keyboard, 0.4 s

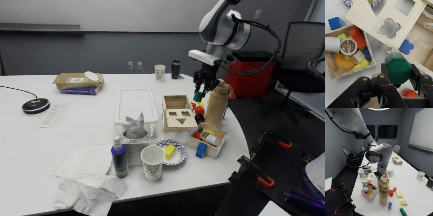R 190 389 714, -24 96 -17, -58 0 81, 38. Camera 605, 2 56 83, 100 -4 0

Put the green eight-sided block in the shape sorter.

> a31 f3 w25 k1 q5 j2 x38
